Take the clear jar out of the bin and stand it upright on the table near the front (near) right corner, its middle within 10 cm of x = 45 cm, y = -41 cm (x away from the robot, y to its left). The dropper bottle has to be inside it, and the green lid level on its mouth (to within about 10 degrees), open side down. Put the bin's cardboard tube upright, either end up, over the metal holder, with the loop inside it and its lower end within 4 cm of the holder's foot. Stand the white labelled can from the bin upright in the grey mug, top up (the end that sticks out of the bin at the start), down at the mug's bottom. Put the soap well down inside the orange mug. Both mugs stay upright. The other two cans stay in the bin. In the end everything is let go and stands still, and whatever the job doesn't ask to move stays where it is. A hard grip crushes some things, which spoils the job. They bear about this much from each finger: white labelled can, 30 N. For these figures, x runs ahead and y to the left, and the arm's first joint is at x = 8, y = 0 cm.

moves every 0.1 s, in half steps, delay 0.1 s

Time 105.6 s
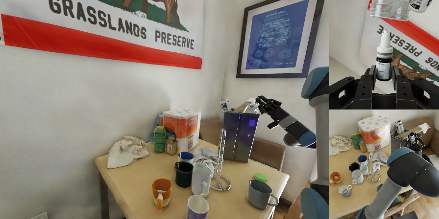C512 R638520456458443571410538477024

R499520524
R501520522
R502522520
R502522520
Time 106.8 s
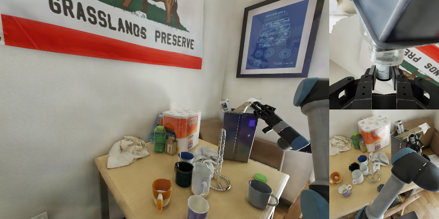C512 R639530465458443571411538477024

R500504504
R498500502500500500540
R498500502500500500540
R498498500500500500540
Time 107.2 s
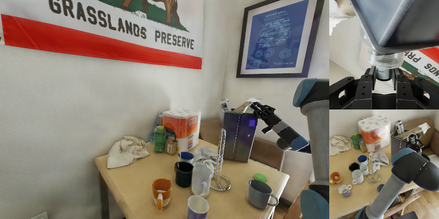C512 R639531466458443571411539477029

R500498500500500500534
R500498498500500500521
R500498498500500500508
R499488494
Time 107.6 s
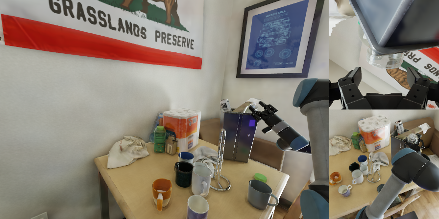C512 R639530465458443571411538477068

R499478492
R500470486
R500470486
R500470484
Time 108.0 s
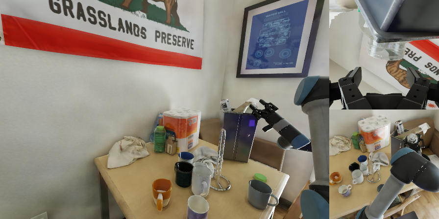C512 R638527464458443571411538477068

R500470486
R503480490
R502492496
hold
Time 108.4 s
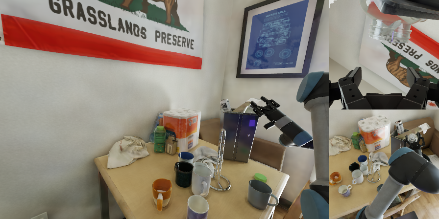C512 R638522462458443570411538477068

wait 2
R504496502498498504500
R505488509493496509500
R510476517486492520500
R513466528476488531500
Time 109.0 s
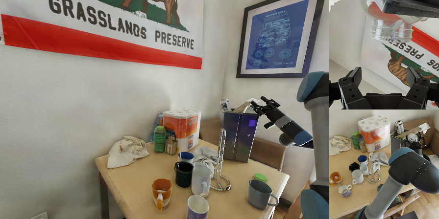C512 R639521463459444572409533474068

R516456536469482545500
R519450544464480552500
R521448549461480562500
R522448553456480567500
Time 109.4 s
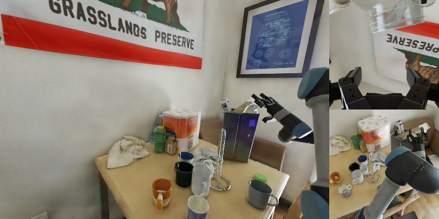C512 R642514470466448579408502461068

R520450557453480573500
R520456557453480575500
R516462556453482579500
R516470552455486579500
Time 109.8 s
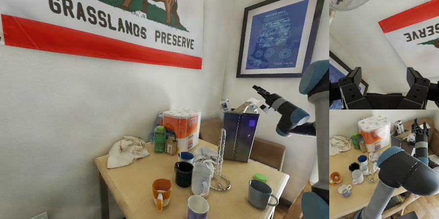C512 R647506480477460589425449458068

R513476548455490579500
R509484541457492576500
R506490535460494572500
R503496529464498566500
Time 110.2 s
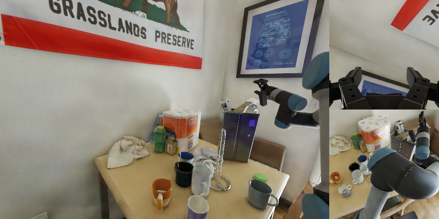C512 R649503489487479597463410475068

R501500522467502559500
R498502516472504551500
R499502512477504542500
R497500508484502530500
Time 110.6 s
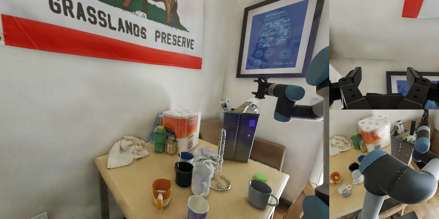C512 R650504493493496600498400496068

R498498504490502517500
R496496500497500508500
R496494500
R496496500
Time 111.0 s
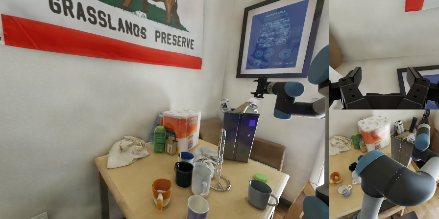C512 R650504494494501600510400502068

hold
hold
R500500500498500502500
R500502502495502509500
R500506504488504521500
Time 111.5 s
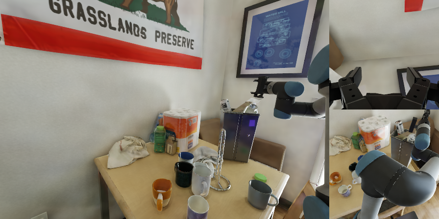C512 R650504494494502600511401502068

R498508504482506532500
R496510502475508541500
R494514497472512549500
R493520493467516557500
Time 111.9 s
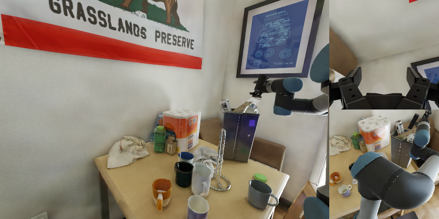C512 R649507494496513599531406514068

R490524485465520560500
R487528476463524562500
R486530468461528562500
R482534460461534562500
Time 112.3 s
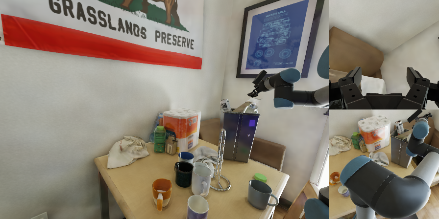C512 R647513491501538592570434527068

R481534452459536560500
R479534441461540556500
R479534435462540550500
R480532429465542544500
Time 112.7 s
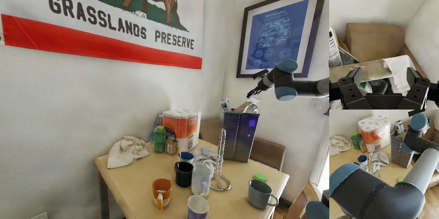C512 R644519482503559581592466521068

R480530429465540538500
R482524429470536533500
R483520436473532525500
R488514444480528520500
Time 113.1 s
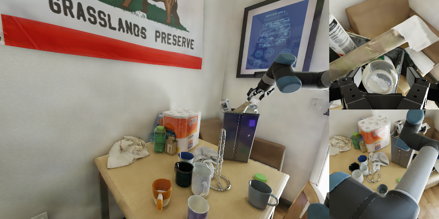C512 R641525470505576565600492501068

R491510459484522514500
R495506473491512509500
R495502487496504504500
R498498496
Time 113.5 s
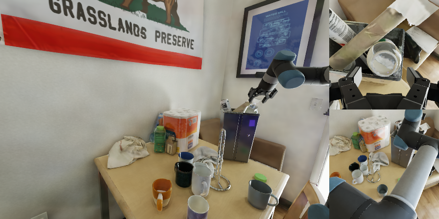C512 R639527463506582557599500490068

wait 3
R501508506
R502518514498500502500
R504526521
R504526521498500504500
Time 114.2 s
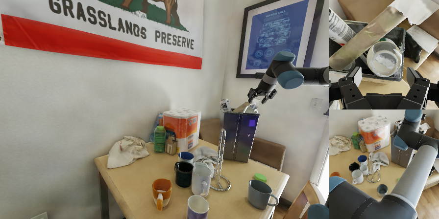C512 R639529464506582557599500490068

R504528519
R504528519
R504530521
R504530521
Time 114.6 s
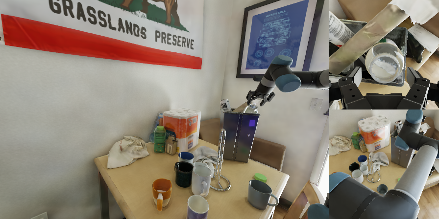C512 R640533467505582556599501490068

R502524514
R501518508
R500512504498500502482
R500510504498500502482
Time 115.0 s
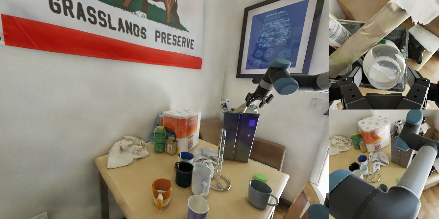C512 R640536469505582556599502490067

R500508502498500500483
R502506502
R502504500
R500502500
